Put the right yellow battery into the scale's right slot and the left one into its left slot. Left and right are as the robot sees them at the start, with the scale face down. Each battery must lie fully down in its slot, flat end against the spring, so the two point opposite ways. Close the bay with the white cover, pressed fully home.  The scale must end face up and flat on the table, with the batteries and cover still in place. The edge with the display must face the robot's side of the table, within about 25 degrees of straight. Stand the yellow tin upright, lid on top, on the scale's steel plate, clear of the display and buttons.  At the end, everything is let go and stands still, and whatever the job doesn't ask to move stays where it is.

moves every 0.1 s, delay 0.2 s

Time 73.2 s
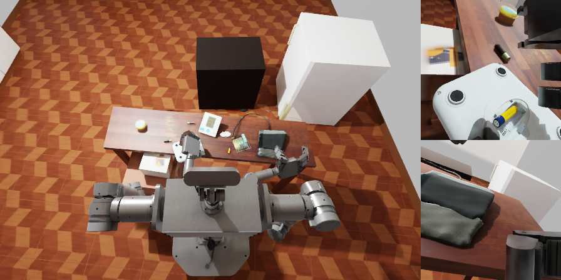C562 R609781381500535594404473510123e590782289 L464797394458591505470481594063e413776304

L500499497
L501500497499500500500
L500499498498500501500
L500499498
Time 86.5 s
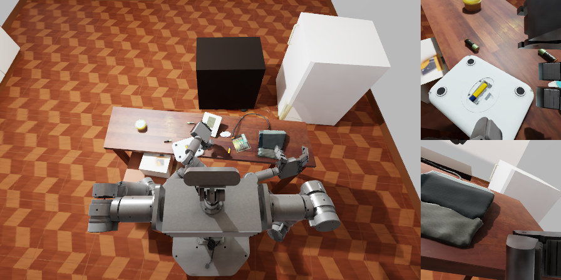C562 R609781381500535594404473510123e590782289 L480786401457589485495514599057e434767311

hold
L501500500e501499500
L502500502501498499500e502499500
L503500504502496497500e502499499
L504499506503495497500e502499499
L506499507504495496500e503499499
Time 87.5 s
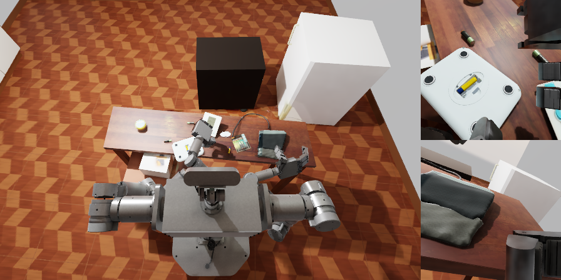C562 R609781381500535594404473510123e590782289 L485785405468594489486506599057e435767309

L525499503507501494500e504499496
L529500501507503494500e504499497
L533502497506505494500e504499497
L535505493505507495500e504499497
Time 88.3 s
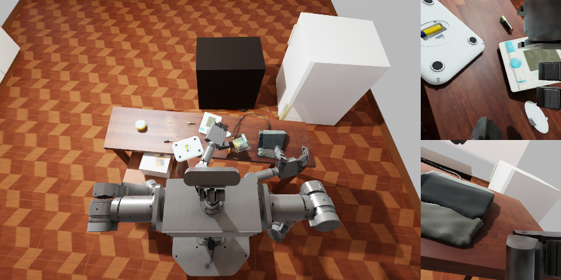C562 R609781381500535594404473510123e590782289 L510787403487599506496493600057e438766307

L526511483499508498500e503499498
L521511485499506498500e502499498
L516509489499505499500e502499499
L508505494499503500500e501499500
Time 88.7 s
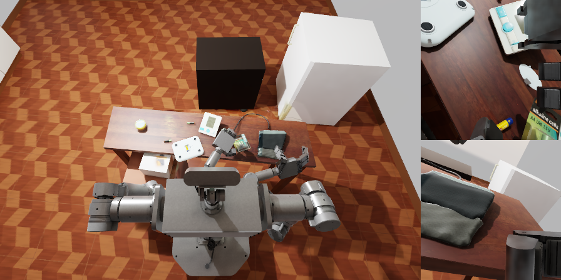C562 R609781381500535594404473510123e590782289 L524793395493600507509494599057e439766306

L503501497e500500500
hold
hold
hold
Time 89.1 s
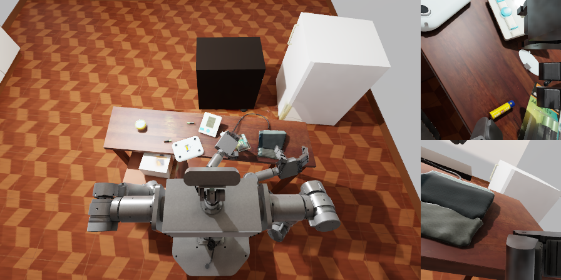C562 R609781381500535594404473510123e590782289 L526794394493600506512495599057e439766306

hold
L501505500e498499504
L502516502e495498513
L501522505501501501500e493497519
L498517506e494497515
L498506504e498499507
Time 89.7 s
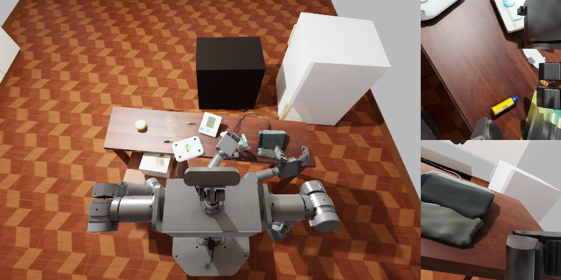C562 R609781381500535594404473510123e590782289 L528799394494600505512496599057e439765309

L499501501
hold
hold
hold
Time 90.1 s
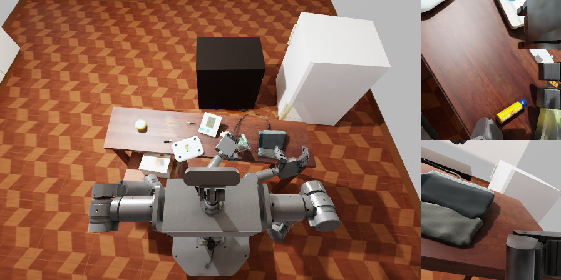C562 R609781381500535594404473510123e590782289 L527803395493600506513495599057e437764312

L500501501
L500502501
L500502501
L500503500
L499502500
L499502501
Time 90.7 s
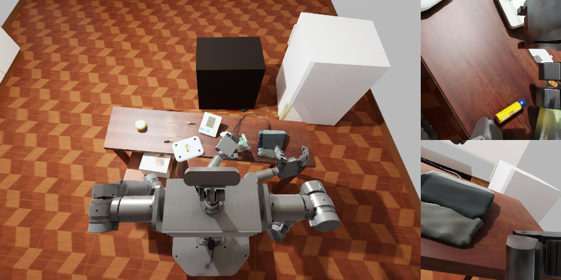C562 R609781381500535594404473510123e590782289 L527803395493600506513495599057e437764313

L500502500
L500502500
L500503500
L500503500
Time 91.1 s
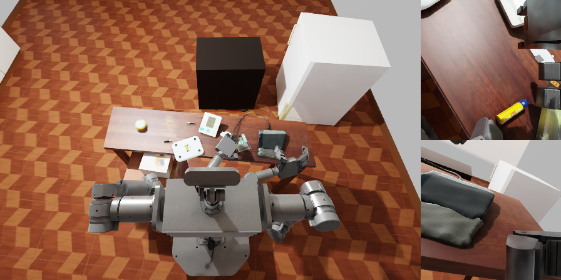C562 R609781381500535594404473510123e590782289 L527804395493600506513495599057e437764313

L500502500
L500502501
L500503501
L500502500
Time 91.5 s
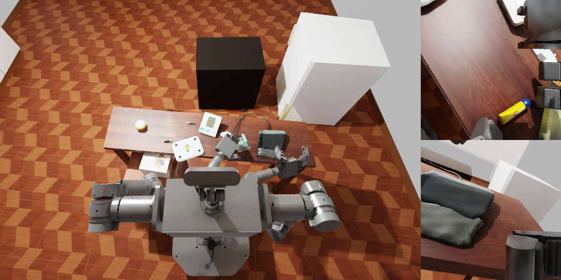C562 R609781381500535594404473510123e590782289 L527805395493600506513495599057e437764314

L500502500
L500503500
L500502500
L500500500
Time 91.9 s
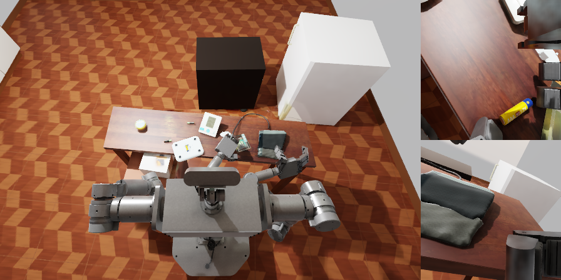C562 R609781381500535594404473510123e590782289 L527806395493600506513495599057e437764314

hold
hold
hold
L499501500500500500496
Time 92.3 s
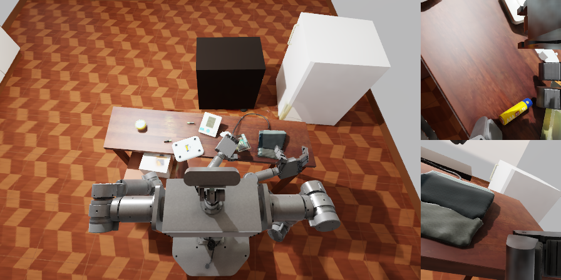C562 R609781381500535594404473510123e590782289 L527806395493600506513494599057e437764314

L499502500
L500502500
L500502500
L499503500500499500492
L499503500500499500492
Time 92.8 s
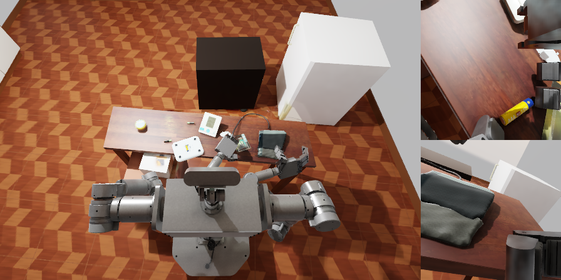C562 R609781381500535594404473510123e590782289 L527806395494600507513494599052e437764314

L499502500500500500496
L500501500
L500501500500500500494
hold
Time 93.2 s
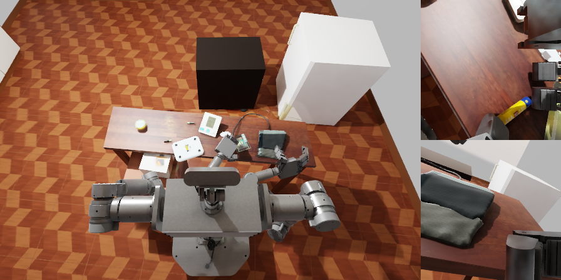C562 R609781381500535594404473510123e590782289 L527807395494600506512494599038e437763315

hold
hold
hold
hold
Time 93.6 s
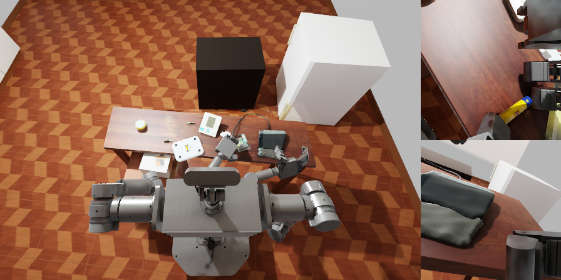C562 R609781381500535594404473510123e590782289 L527807395494600507512494599034e437763315

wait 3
L500498500
L500496500
L500492500
L501487500
L489484500500494500500
L476482501501489500500
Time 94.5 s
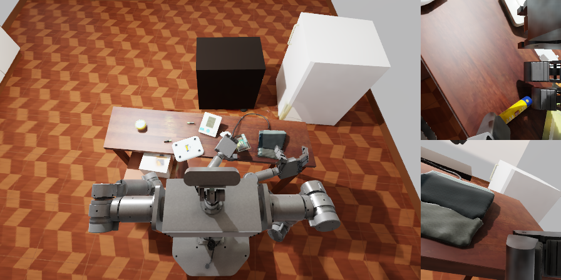C562 R609781381500535594404473510123e590782289 L526804395493599507512494599034e437765312

L473483501501488500500
L473483501501487500500
L485492500500493500500
L497498499
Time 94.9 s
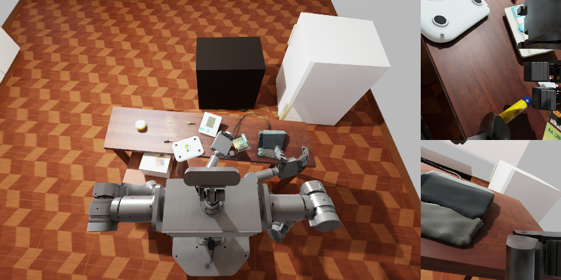C562 R609781381500535594404473510123e590782289 L515796396490599508494492599034e438767305

hold
hold
hold
hold
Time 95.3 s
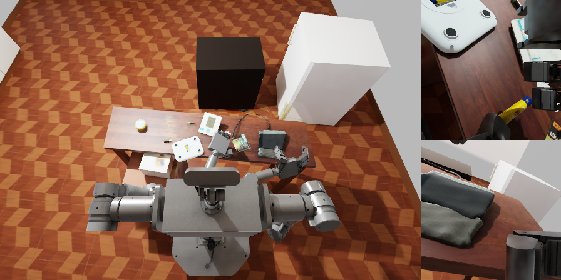C562 R609781381500535594404473510123e590782289 L514795396490599507493492599034e436768303

L485500505501496500500e494503500
L446501514503487501500e478512500
L406501518504478502500e459519499
L389501512504476502500e449520498
L401500502502479502500e452516497
L435501497501487501500e468508498
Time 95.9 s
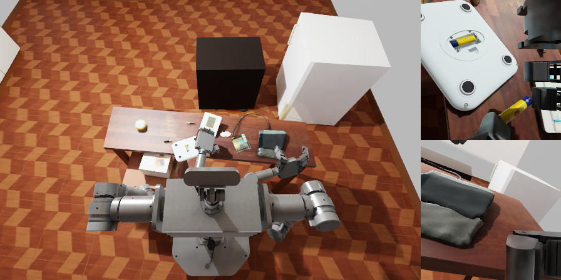C562 R609781381500535594404473510123e590782289 L479795402486599509466486593034e426773302

L476501498500495500500e487503498
L496501499
hold
hold
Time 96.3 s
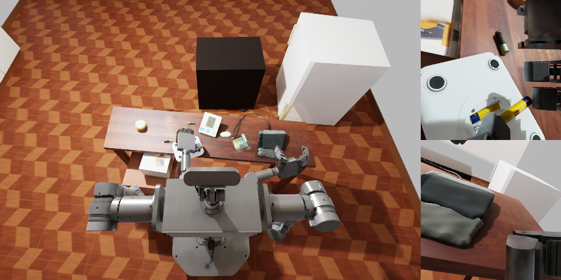C562 R609781381500535594404473510123e590782289 L462795400484598508455486588034e415776301

hold
L500506500e497500500
L501516499500502500500e494501501
L500518498e493501500
L499508499e497500500
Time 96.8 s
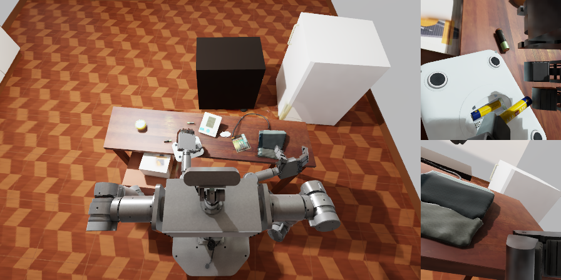C562 R609781381500535594404473510123e590782289 L463799400484598508456486589034e415776301

hold
hold
hold
hold
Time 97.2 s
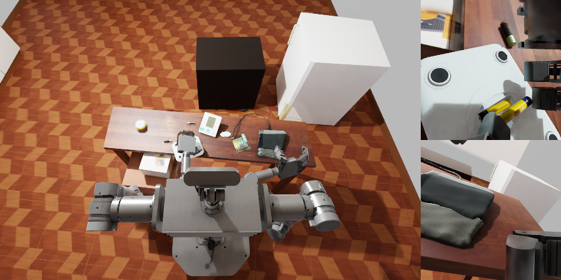C562 R609781381500535594404473510123e590782289 L463801400484598508457486589034e413776301

L500501501
L501502501
L501502501
L500503501
hold
L500501500
L500502500
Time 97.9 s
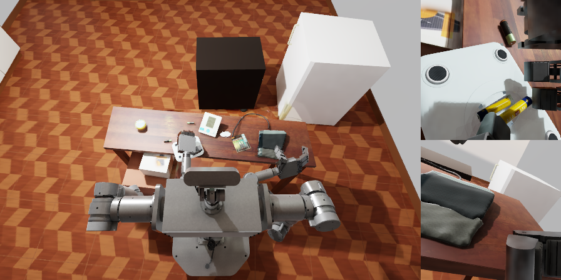C562 R609781381500535594404473510123e590782289 L463802400484598508457486589034e414776302

L500502500
L500502500
L500503500
L500502500
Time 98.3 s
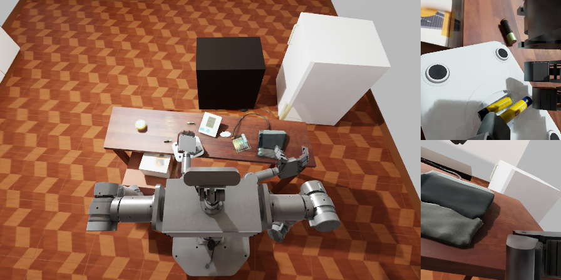C562 R609781381500535594404473510123e590782289 L463802400484598508457486589034e414776302

L500502500
L500503500
L500502500
L500502500
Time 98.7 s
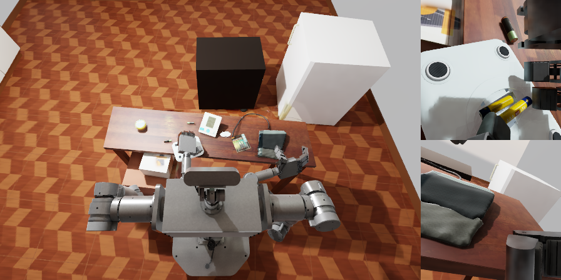C562 R609781381500535594404473510123e590782289 L463803400484598508457486589034e414776302

L500502501
L500500500
L500500500
hold
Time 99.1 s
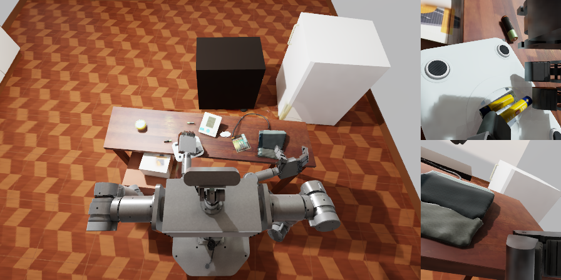C562 R609781381500535594404473510123e590782289 L463803400484598508457485589033e413776302

hold
L500500500
L499499500
L499498500
L499498500
L499498500
L499498500
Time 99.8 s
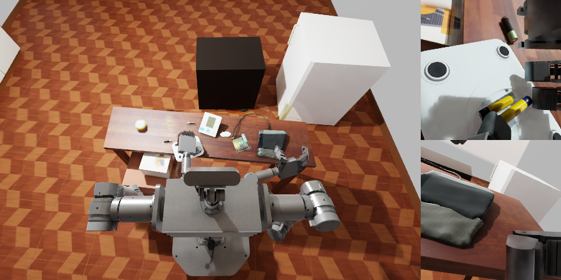C562 R609781381500535594404473510123e590782289 L463803400484598508457486589033e413776302

L499500500
L500502500
hold
L500502500
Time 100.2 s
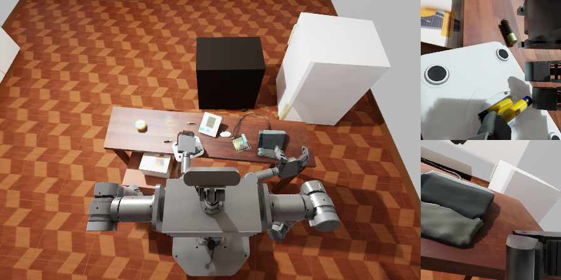C562 R609781381500535594404473510123e590782289 L462803400484598508457485589033e413776302

L499502500
L500502500
hold
L500502500
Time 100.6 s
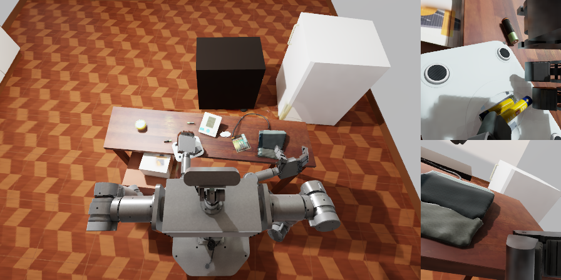C562 R609781381500535594404473510123e590782289 L462803400484598508457485589033e413776302

L500502500
L500500500
hold
hold
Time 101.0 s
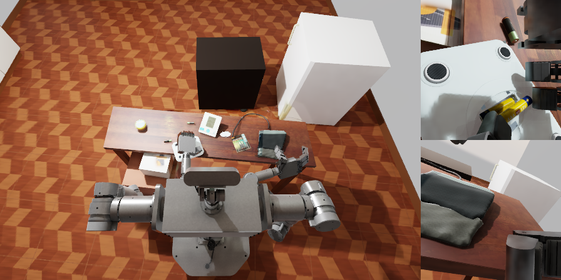C562 R609781381500535594404473510123e590782289 L462804400484598508457485589033e413776302

L500500499
L500499499
hold
L500499499500500500513
L500499499500500500513
L500497500500500500521
L500495500500500500519
L500494500500500500509
L500493500
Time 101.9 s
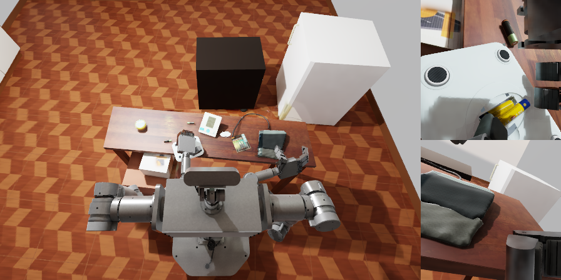C562 R609781381500535594404473510123e590782289 L462803400483598508457485589050e413776302

L498494500496505503500
L496496500492509506500
L497497500491510505500
L498498500490510505500
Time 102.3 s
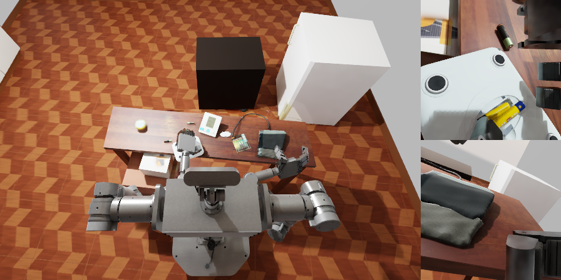C562 R609781381500535594404473510123e590782289 L462801400480598505462488592056e412777301

L497498500490510506500
L497497500491510505500
L497497501491510505500
L498497501490510506500
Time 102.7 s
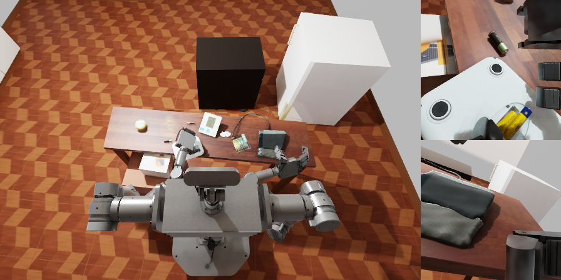C562 R609781381500535594404473510123e590782289 L460800400469595493480500598056e408776305

L498496500490510506500
L497496500491510506500
L498498501495505503500
hold
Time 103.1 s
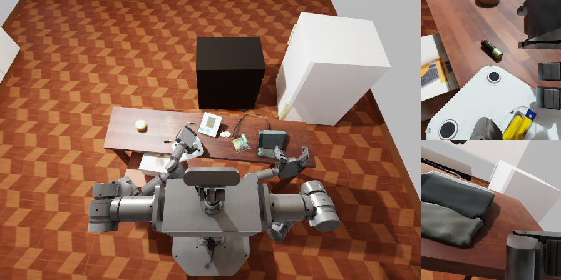C562 R609781381500535594404473510123e590782289 L458799400457589486494513599056e404774313

hold
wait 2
L501501497
L502503495
L502504495
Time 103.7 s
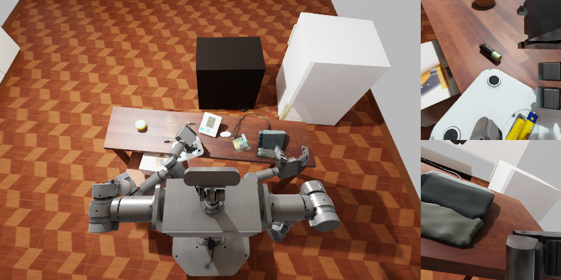C562 R609781381500535594404473510123e590782289 L458798400457589485495514599056e402772316

L502504495
L502503495
L502501494
L502501494
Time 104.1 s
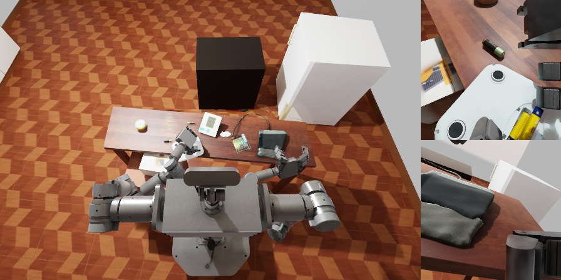C562 R609781381500535594404473510123e590782289 L458800398457589485495514599056e403773314

L502502494
L502501494
L501501495
L501501495e504503492
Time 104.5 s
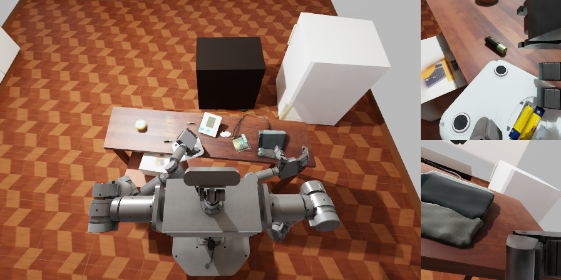C562 R609781381500535594404473510123e590782289 L459800396456589486495514599057e403774313

L501501496e504503492
L502502496
L501502496
L501503496
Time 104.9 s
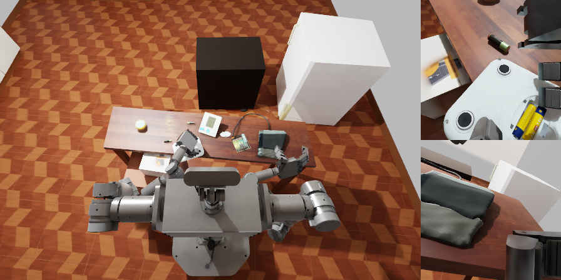C562 R609781381500535594404473510123e590782289 L459800394456589486495513599058e404775310

L501504497
L501504497
L501504496
L501504497
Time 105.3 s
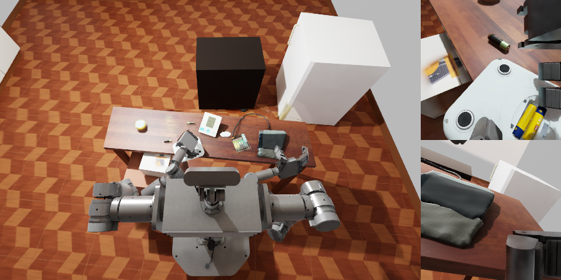C562 R609781381500535594404473510123e590782289 L460800394456589487495512599058e404775309

L501503498
L501502498
L501502498
L501496498
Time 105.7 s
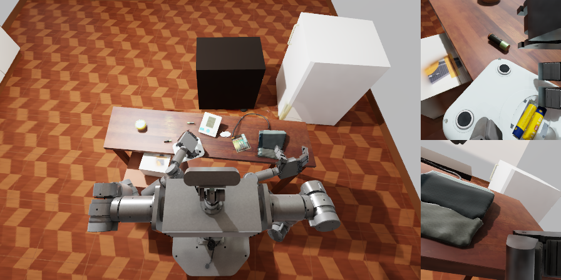C562 R609781381500535594404473510123e590782289 L460800394456589488495511599058e405775309

L501489498
L500482499499500500532
L500476500500500500532
L501485500500500499512
L500497500
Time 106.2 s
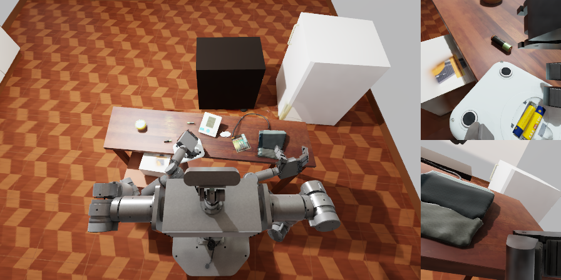C562 R609781381500535594404473510123e590782289 L460796392457589485495514599081e405775310

hold
hold
L506498503e509499500
L519493511501499500500e527496502
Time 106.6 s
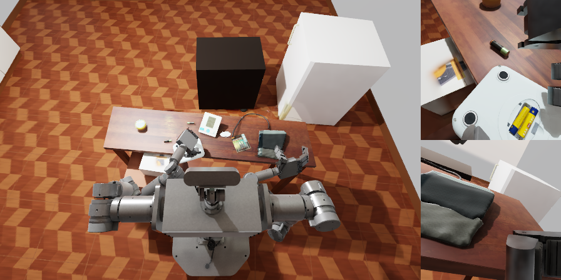C562 R609781381500535594404473510123e590782289 L461793392458589485495514599087e409774312

L534487517e545491504
L542482518e554486504
L540482514e549483503
L528487507499501500500e533487501
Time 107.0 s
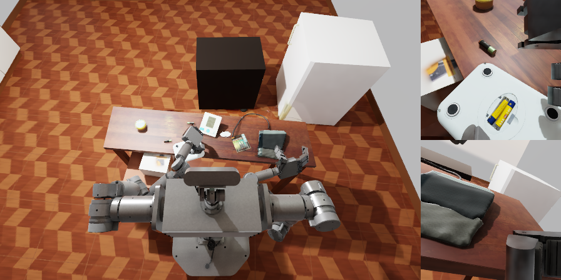C562 R609781381500535594404473510123e590782289 L472789398457589485494514599087e420771313

L512494502e513494501
L503498500
hold
hold
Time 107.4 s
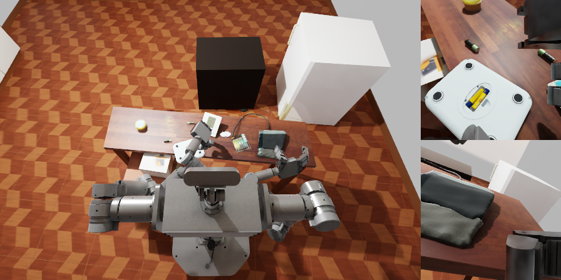C562 R609781381500535594404473510123e590782289 L480785401457589485495514599087e431767314

hold
L495503497500500500479
L490505494500500500479
L489506494500501500507
L489506494
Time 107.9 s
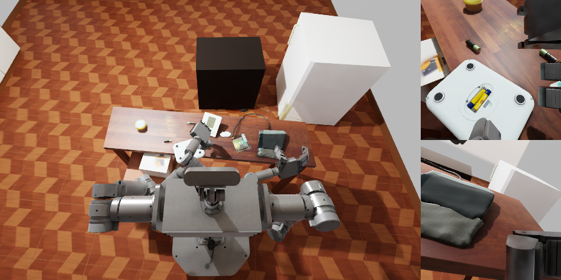C562 R609781381500535594404473510123e590782289 L478786399457589485495514599064e429768313

L489506493
L489506493
L489506494500501500500
L493504496
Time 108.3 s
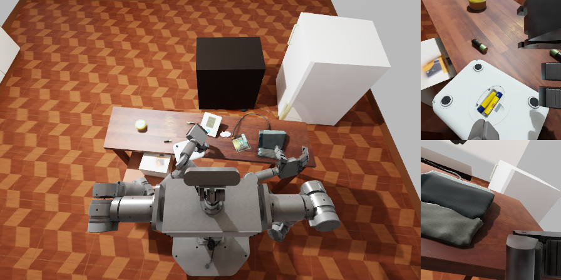C562 R609781381500535594404473510123e590782289 L473789397457589485496514599064e424771310

L493504497500501500494e497504491
L491505496500501500494e495505490
L492506496
L492505497
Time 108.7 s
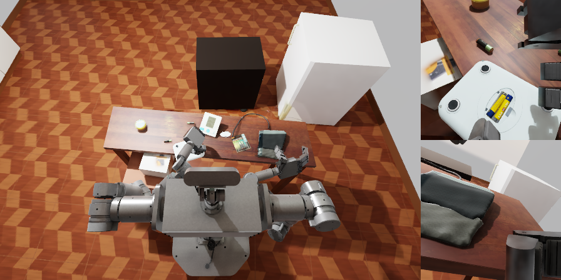C562 R609781381500535594404473510123e590782289 L469791394456589486497515599057e421773307

L492504497
L493503497
L494503498
L495503498
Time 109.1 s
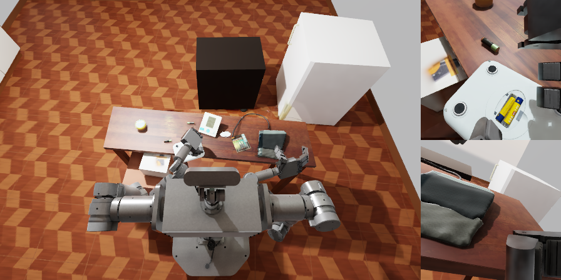C562 R609781381500535594404473510123e590782289 L466793393457589486497515599057e418775305

L495502498
L496502498
L496502499
L496502499
